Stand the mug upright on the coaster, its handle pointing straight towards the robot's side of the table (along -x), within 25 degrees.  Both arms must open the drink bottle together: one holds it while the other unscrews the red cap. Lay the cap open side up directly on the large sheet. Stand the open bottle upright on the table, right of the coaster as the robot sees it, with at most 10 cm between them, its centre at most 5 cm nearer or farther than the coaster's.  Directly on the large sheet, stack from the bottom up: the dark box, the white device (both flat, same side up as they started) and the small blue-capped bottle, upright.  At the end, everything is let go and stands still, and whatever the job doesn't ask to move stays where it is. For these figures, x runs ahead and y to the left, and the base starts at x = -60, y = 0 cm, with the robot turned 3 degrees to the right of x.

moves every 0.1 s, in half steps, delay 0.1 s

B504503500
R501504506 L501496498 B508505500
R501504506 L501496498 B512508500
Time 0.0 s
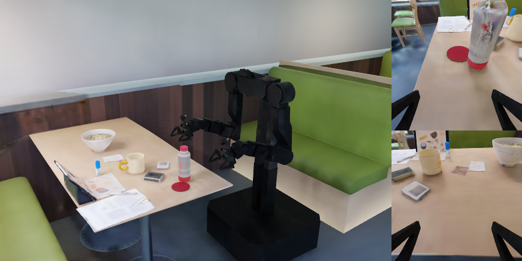C521 R467709755423536448445502583099e558720828 L524710663420537453449499586099e630721714

R500504507 L501496498 B515511500
R500504507 L501496498 B516512500
R500504507 L501496498 B516512500
B516512500
B516512500
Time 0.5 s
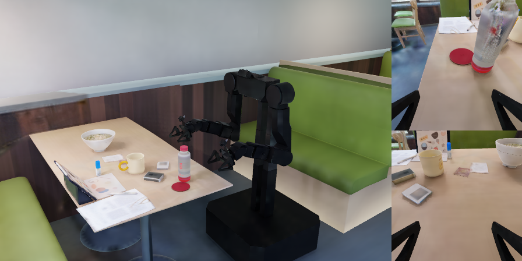C521 R465709750423536448445502583099e557720823 L522710659420536453449499586099e628721710

B516512500
B516512500
B516512500
B516511500
B516511500
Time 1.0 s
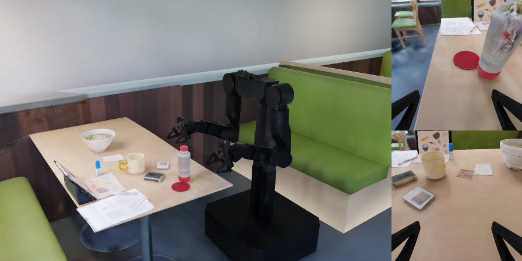C521 R463709745423536448445502583099e554720818 L520710653420536453449499586099e626721704

B516511500
B516512500
B517512500
B517512500
B517512500
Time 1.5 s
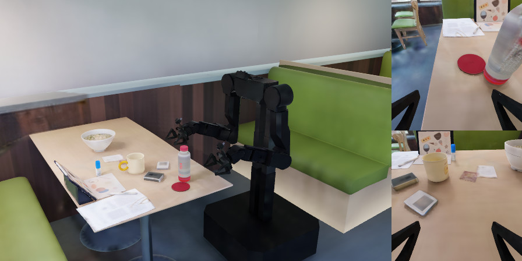C521 R461709739423536448445502583099e552720812 L517710647420536453449499586099e623721698

B516512500
B516512500
B516512500
B516511500
B516511500
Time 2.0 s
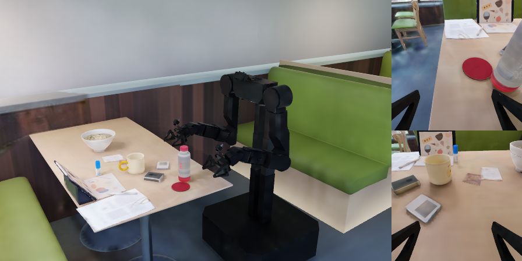C521 R458709733423536448445502583099e550720806 L515710642420536453449499586099e621721693

B516511500
B516512500
B512509500
B508506500
B505504500
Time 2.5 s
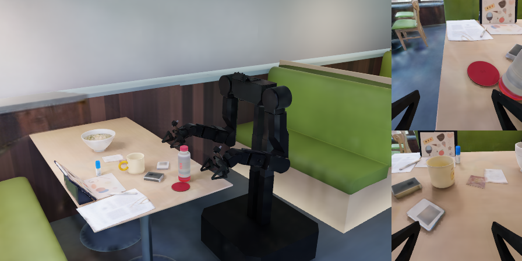C521 R456709728423536448445502583099e548720801 L513710637420536453449499586099e619721688

hold
hold
hold
hold
R501486479500488496465 L491500522498506503500
R503474462504476490465 L483500543497512508500
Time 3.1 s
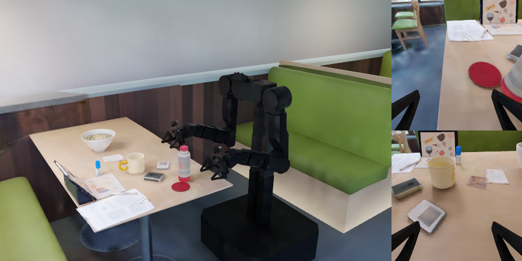C521 R457709727424538447443503582092e546720800 L512710636419536453449499586099e619720687

R495452452506470494478 L480508563498524511500
R488434448507466497500 L483514572496532514500
R493436446511466493500 L492518566494534513500
R495442447514470492500 L497522554493534512500
R497442444517472492500 L498524553492530509500
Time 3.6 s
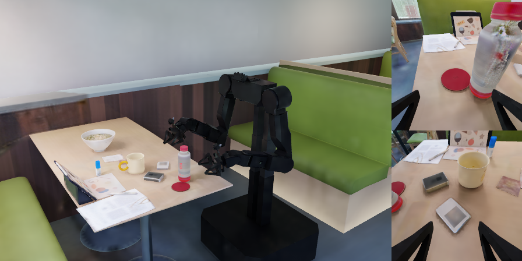C521 R460702714448551432424508564062e530718796 L507708651406520473472498596099e624720686

R500450443522474488500 L494524562495530508500
R499448445526480488500 L491522553499522506500
R502450444529484487500 L487522539499514502500
R510450435528488485500e335390492 L492516521500506500500
R516450430528492485500e283316527 L496510510
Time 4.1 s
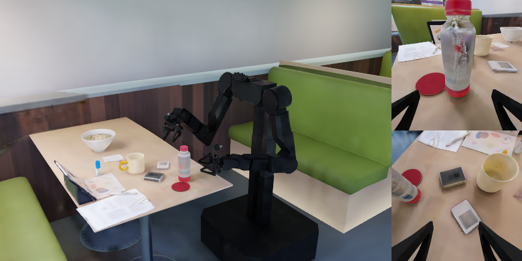C521 R464691700471572437415511551062e506706784 L505711662401511490490499600099e627718683

R500464462548494499500 L499504502
R490464470547502496500
R505462454540506492500e393280429
R504466455541510495500e434296412
R500460455535516496500
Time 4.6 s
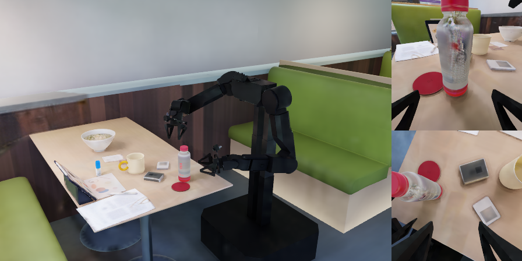C521 R470683686486592463416509553062e469660776 L505712663401512491491499600099e627718683

R513458442530520493500
R540462424526518488500e520366373
R536458426523522493500
R528458432518528494500
R532468437514528492500
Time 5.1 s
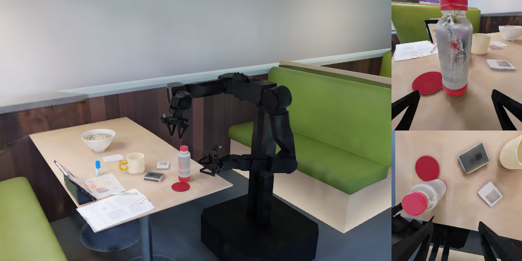C521 R475676675493599489430503571062e469627753 L504712663401512491491499600099e627718683

R521476454508518498500
R520480460504516500500
R523488467504518498500e534462453
R528488463504512498500e535460451
R520480468503508502500
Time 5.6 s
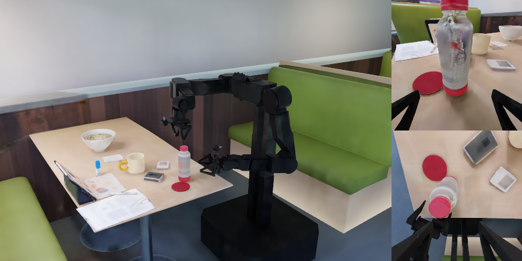C521 R481674666500600498445502583062e476618739 L505712663401512491491499600099e627718683

R513484475502508501500
R514494481502506501500
R518498483e521476478
R521502482500502500500e521474478
R511494483
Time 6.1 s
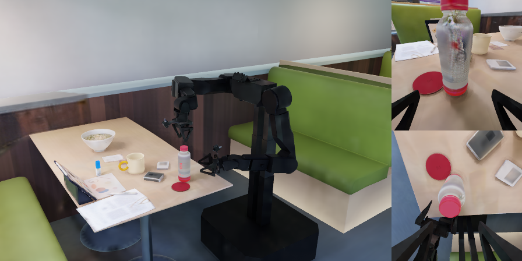C521 R484675663502600499451501587062e480615733 L505712663401512491491499600099e627718683

R512494481501502503500
R513496487
R512494489
R511492490
R511492490
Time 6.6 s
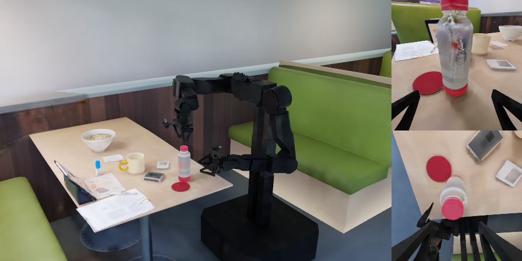C521 R484675662500600499453501588062e482614731 L505712663401512491491499600099e627718683

R511494490
R512494491
R509492494
R502492497
R501494498
hold
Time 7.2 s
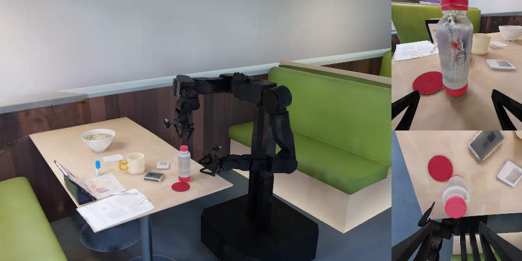C521 R485675661500600499452500588062e482613730 L505712663401512491491499600099e627718683

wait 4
L480498497
L461498495
L439494493
Re506478499 L429490493
Re508476498 L437496496
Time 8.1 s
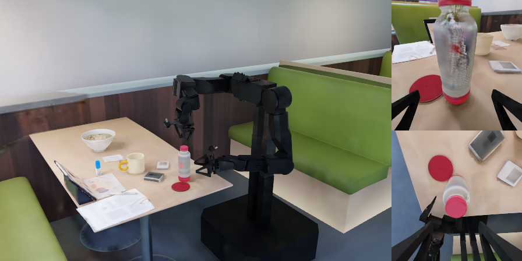C521 R486675661501600500452501588062e483613730 L497712662401512491491500600099e621719681

R489492498 L446498497
R495516497 L457498497
R499538497 L461496499
R502534501 L477496500
R508540503 L480494502
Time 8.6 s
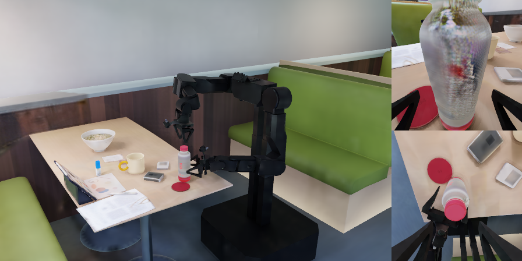C521 R485676661498600500452499588062e483612730 L487713661401512491491500600099e610720679

R504534500 L483494501
R507534500 L480492502
R506532501 L485492502
R504526500 L487492502
R504526500 L487490502
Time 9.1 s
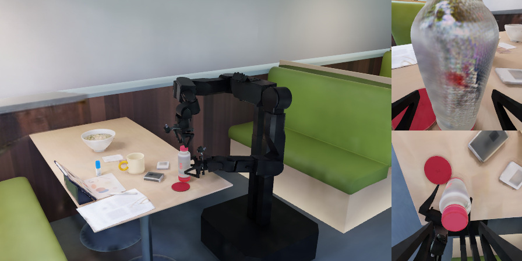C521 R485682661498600500452499588062e482616729 L485713661401513491491500600099e608720679

R504520500 L489490503
R503518499 L491490504
R503520499 L493492503
R504520500 L494490501
R507520500 L494492501
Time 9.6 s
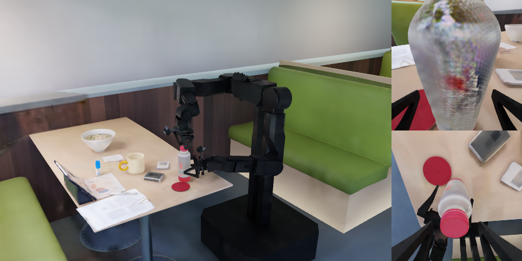C521 R485685661498600500452499588062e482618729 L484713661401513491491500600099e607720679

R506516499 L494492501
R506516499 L497494501
R504514500
R504510500 L500498500500500500460
R504510500 L500498500500500500460
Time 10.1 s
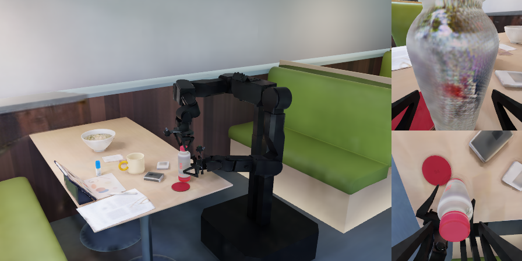C521 R485686661499600500452499588062e482619729 L483712661401512491491499600092e606720679

R504510500 L500498500499500502461
R504510500 L500498500499500502482
R506508501 L500500500498500499485
R502504501 L500498500498500499485
L500496500500500500485
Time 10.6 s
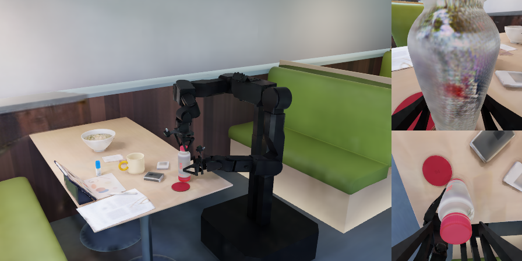C521 R485687661499600500452500588062e482620729 L483712661401512491491500600062e606720679

hold
hold
R500500500500500500463
R500500500500500500463
R500500500500500500476
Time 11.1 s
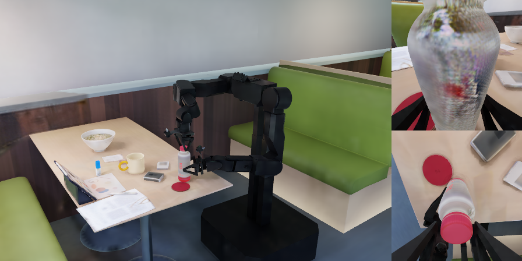C521 R485687661499600499452500588045e482620729 L483712661401512491491500600062e606720679

R500500500501500498486
R500500500501500498486
R500500500500500500486
hold
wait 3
R500498500500460500490
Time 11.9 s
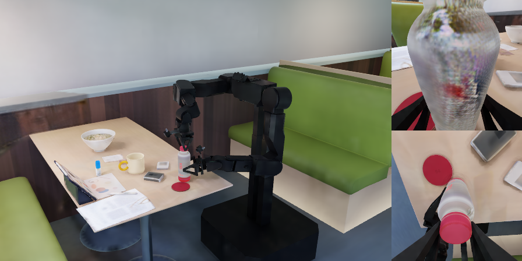C521 R485687661500600499452500588040e482619729 L483712660401512491490500600062e606720679

R500498500500422500490
R495498511500410500490 L498502511
R496502514500410500490 L498502515
R494502517502410501490 L498500515
R492498516502412501490 L498500515
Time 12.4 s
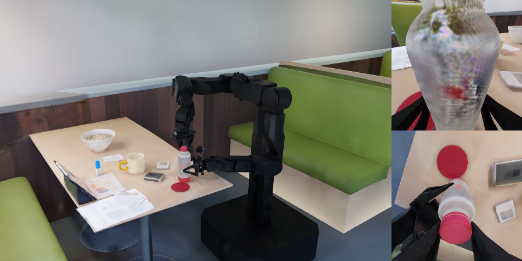C521 R486687659500600499406500534040e480615733 L484712659401512489489500599062e606720679

R492500514501414498490 L499502513
R490500513501414498490 L498502511
R488498511500444500490e502484501 L498502511
R488498509500472500490e506478499 L497502508
R488496509502472501490 L499500506
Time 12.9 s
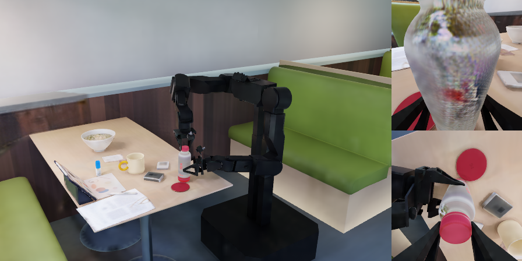C521 R487687660500600499406500466040e480613734 L483712660401512490490500600062e606720679

R490494505501468503490
R492494502501466503490
R493494500501466503490
R492494497501464503490e515486483
R492492497499466502490e515484483
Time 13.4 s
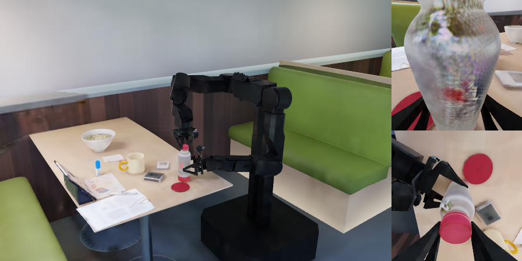C521 R486686661502600500422501438040e481612733 L483712661401512491491500600062e606720679

R492484497500472504490
R492476497500476504490
R492462497500486504490
R494452494 L500500496
R494458494
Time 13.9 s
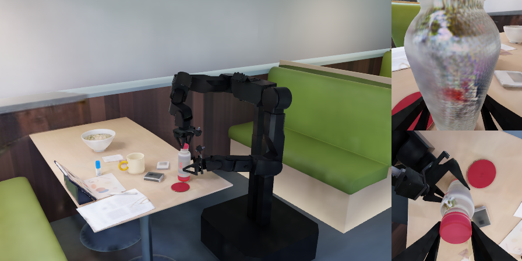C521 R486683661502600501436502423040e483610730 L483712661401512492491500600062e606720679

R493474496
R495484497
R495486497
R495486497
R495486497
R495486497
R497490498
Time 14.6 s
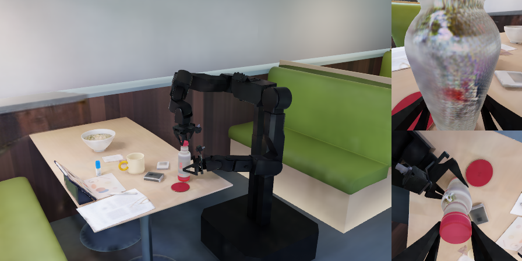C521 R486680661501600501437501423040e484608731 L483712661401512491491500600062e606720679

R498496499
hold
hold
R500482500497500501490
R499466497
R504460490483498494490
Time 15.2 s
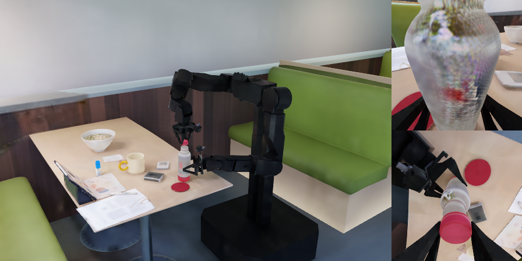C521 R486678661500600500437500423040e484607731 L483712661401512491491500600062e606720679

R508468484467496489490
R506478494465496485490 L501488506
R489484507465500485490 L501476510
R480488509463502484490 L499470532
R493498512465498481490 L497468554500502504490
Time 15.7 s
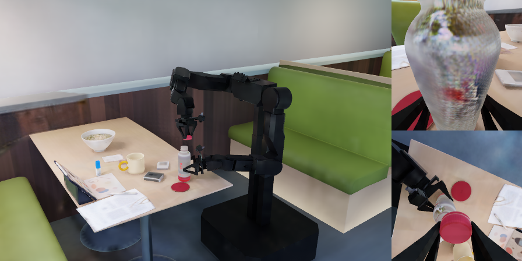C521 R491669653507596471441481421040e480605738 L483712661402514490490500600062e605720680

R494504513465498481490 L482468574499506506490
R491500511464498482490 L475480581501508503490
R489500514464498482490 L461490563502506501490
R489502514464500482490 L449492548
R489502514466500483490 L444500526e450490478
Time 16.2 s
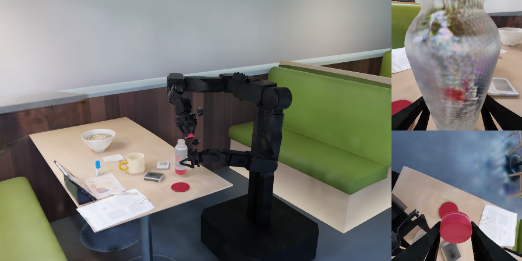C521 R493667650522579442443462427040e471615750 L478709674401513492492499600062e600721686

R488502516466498483490 L445496513498504503490e451488465
R489500514466500483490e476580561 L458502507496508502490
R485502517466500483490e479584560 L472512492
R489502514462500481490 L484514492
R483500516465502485490 L490510496
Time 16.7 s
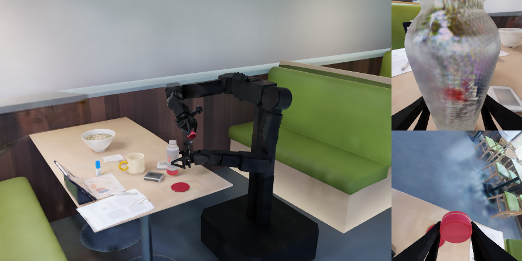C521 R496664647534552422441447439040e466631759 L467711676401512493493500600062e591719683

R485498517466500483490 L497506498e500494474
R486498515465500485490 L500504500e502494471
R483502516471502486490 L502502501494504499490
R484504518479502489490
R481502519480502490490
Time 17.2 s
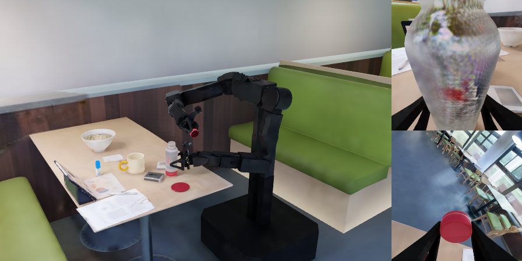C521 R499660645543521412437437455040e466644763 L466712676401511494494499600062e590719680

R478506520488504493490
R477510521493506496490
R481504523489504495490 Le502494478
R481500526487502494490 Le502494478
R478512524495504497490
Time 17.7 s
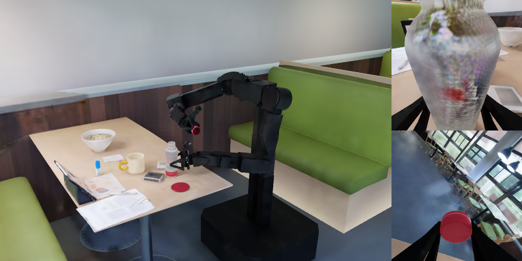C521 R501656645545506411434435462040e467649764 L466712676401512494494500600062e590718678

R472516523501506498490e498520529
R471514520501506498490e499516528
R471514520501506498490 L500498500502498501539
R474518519503506499490 L500498500500498500539
R472516518503506499490 L501498503500500500530
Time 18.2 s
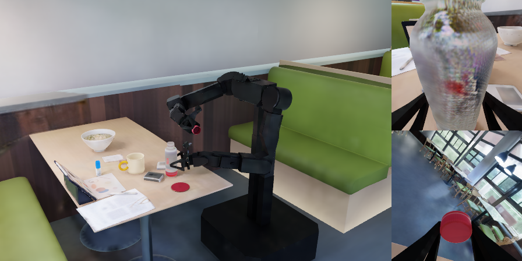C521 R501656646546503411434435464040e467651765 L466712675401512494494500600080e590718677

R479514515 L500496504500502500510
R489508507
R496502502
hold
hold
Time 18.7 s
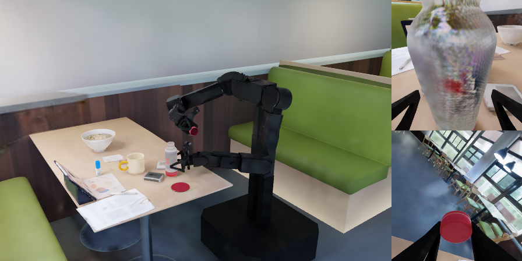C521 R498658648544504410433435464040e467652768 L466713675401513494494501600098e591718677

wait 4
L521496501
L540494504
L563492504
L574496506
L575484497506502501500
L572474491511506505500
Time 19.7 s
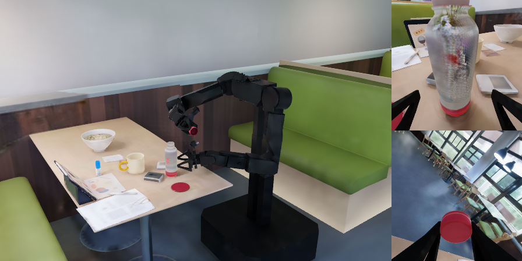C521 R498658648543504410432435464040e467652768 L477712677401513496496499600098e601719676

L562464468512510503469
L555462457516512501469
L546454441517512503481
L540452443521516504500
L533456443522518502500
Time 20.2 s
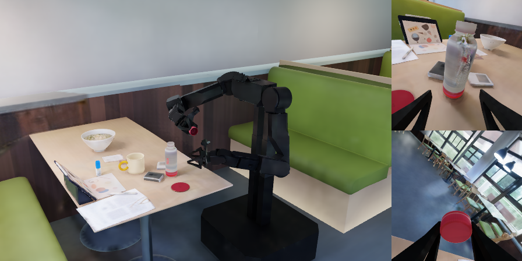C521 R498658648543504410432435464040e467652768 L491704671401512512510480598066e613716668

L524454442522518502500
L515456446524520503500
L515466446523518500500
L513474445523518500500
L513470449525518501500
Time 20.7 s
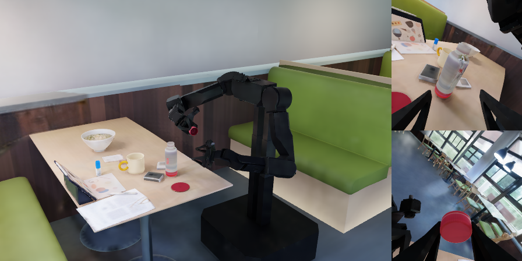C521 R498658648543504410432435464040e467652768 L498693662407503536531456584066e617709654

L509474447524518499500
L511470452526518500500
L509470451526518500500
L511470455524520499500
L510468454524522499500
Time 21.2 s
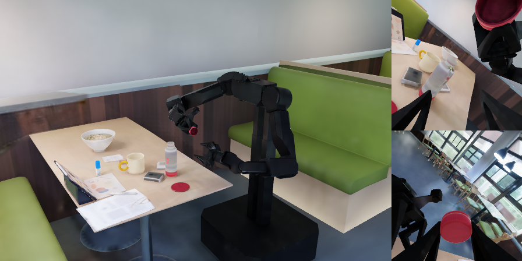C521 R498658648543504410432435464040e467652768 L503684653416489554548437561066e616702643

L511462452524520499500
L509456451524518499500
L513452456522518499500
L508448460517514499500
L506444464514510500500
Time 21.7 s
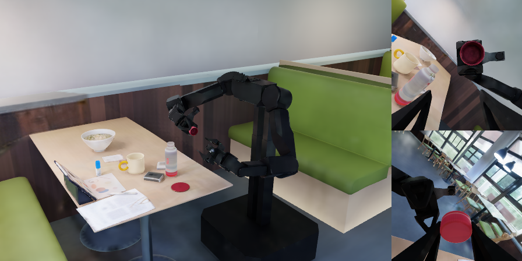C521 R498658648543504410432435464040e467652768 L507672643429474565558426534066e613696635

L497452482509508501500e478506505
L490462496504506500500e469520519
L489468503507500507500
L492482509503500507500
L498490503
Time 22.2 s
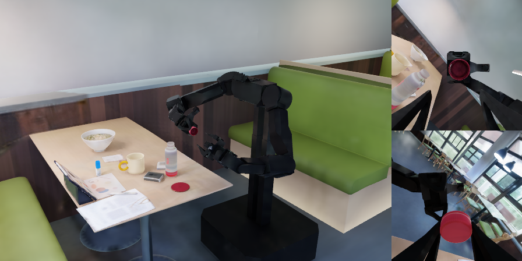C521 R498658648543504410432435464040e467652768 L507664639432471567558422525066e610695635

L496492502
L496492502
L495492504
L495494504
L498494503
L500494500
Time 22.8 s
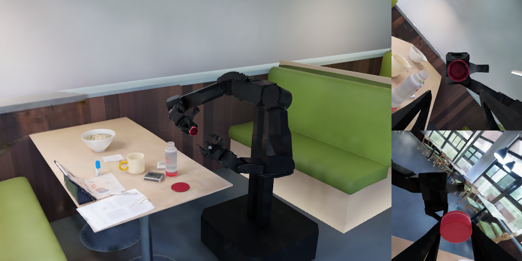C521 R498658648543504410432435464040e467652768 L507664640432470567559423525066e609696635

hold
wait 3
B505500494
B509500489
B513500484
B516500480
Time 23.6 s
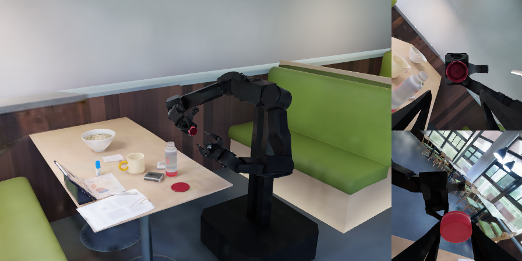C521 R496658649543504410432435465040e466652769 L505663640433469567559423524066e607696635

B517500479
B518500479
B518500479
B518499479
B518499480
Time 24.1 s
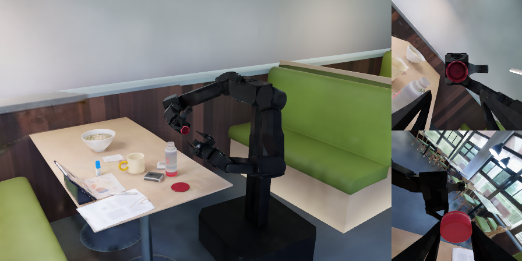C521 R487658652538504408431435469040e463652773 L495663642436469571561423521066e597696632

B518499479
B518499479
B517499479
B517499479
B517499480
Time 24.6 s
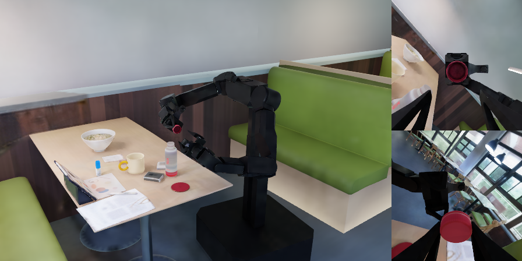C521 R477658655533504406429435472040e459652777 L485663645440469574562423518066e586696630

B518499480
B518499480
B518499479
B518499479
B518499479
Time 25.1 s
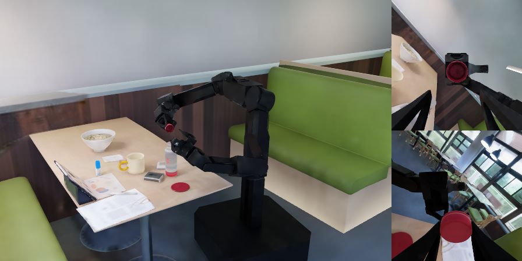C521 R467658659528504404428435476040e455652782 L475663649444469577562423515066e575696628

B518499479
B518499480
B517499480
B517499480
B517499479
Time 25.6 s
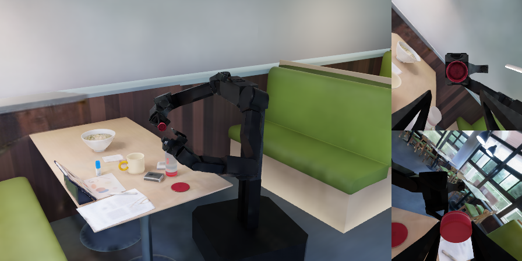C521 R458658663523504403427435480040e452652787 L465663653448469580563423512066e563696627

B518499479
B518499479
B518499479
B518499480
B518499479
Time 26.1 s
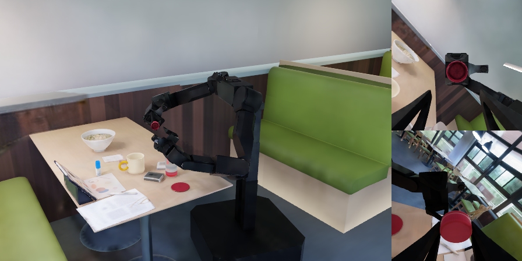C521 R448658668518504402426435483040e449652792 L455663658452469582564423508066e552696627

B518499479
B518499479
B518499479
B518500480
B517500480
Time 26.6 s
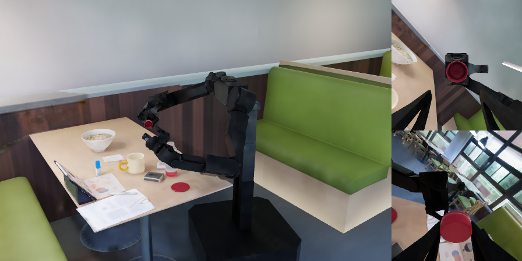C521 R439658674513504401425435487040e447652797 L445663663456469585564423505066e541696627

B517500480
B517499480
B518499479
B518499479
B518499479
